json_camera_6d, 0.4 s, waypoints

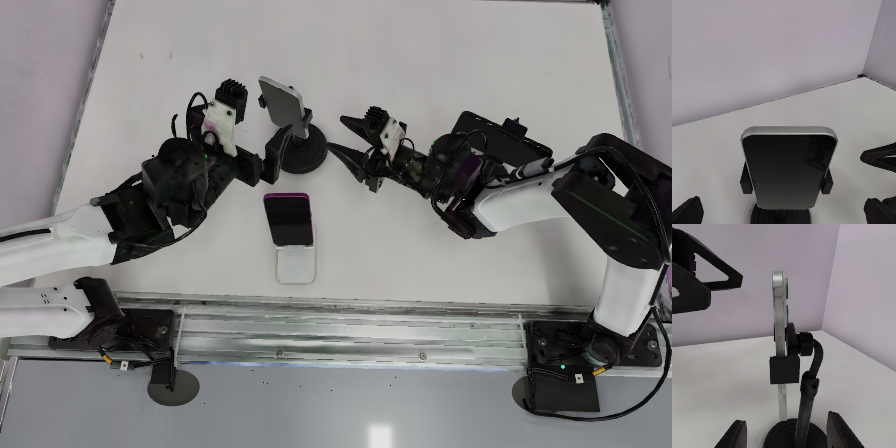R 8 -139 807, -88 -44 17, 47 -84 26, 45. L -114 -155 745, 47 -74 49, 88 46 -15, 94. Camera 886, -1 -37 -93
{"right": {"position": [0.008, -0.139, 0.807], "rotation": [-0.028, -0.313, -0.949, 0.467, -0.844, 0.264], "gripper": 0.045}, "left": {"position": [-0.114, -0.155, 0.745], "rotation": [0.114, -0.500, -0.859, 0.876, 0.458, -0.151], "gripper": 0.094}}

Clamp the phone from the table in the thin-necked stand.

{"right": {"position": [0.008, -0.139, 0.807], "rotation": [-0.028, -0.315, -0.949, 0.467, -0.843, 0.266], "gripper": 0.046}, "left": {"position": [-0.114, -0.154, 0.748], "rotation": [0.125, -0.505, -0.854, 0.877, 0.458, -0.143], "gripper": 0.095}}
